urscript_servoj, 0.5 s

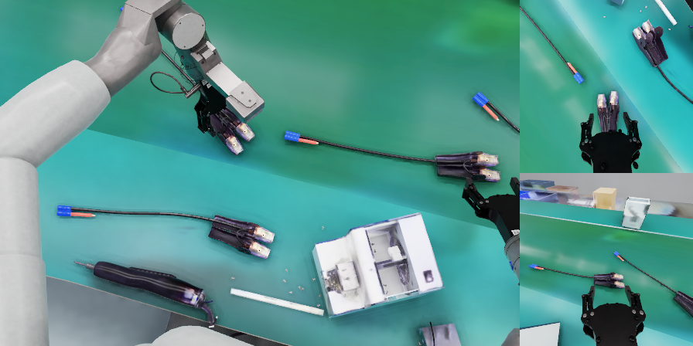R joints -7 21 21 -116 -4 51 43, 471 -334 115, 79 23 -57, 27 -96 0, 70. L joints -82 26 100 -49 -20 -16 -79, 504 150 49, -19 -28 -94, -83 56 0, 70. Camera 108 -16 1061, 29 7 -95, 25 -97 0
servoj([-0.1182, 0.3581, 0.3728, -2.0183, -0.0680, 0.8975, 0.7506]) # right
rq_move(0) # right
servoj([-1.4329, 0.4484, 1.7434, -0.8621, -0.3446, -0.2741, -1.3730]) # left
rq_move(0) # left

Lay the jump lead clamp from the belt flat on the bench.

servoj([-1.4510, 0.4198, 1.8706, -0.8366, -0.4225, -0.3014, -1.3041]) # left
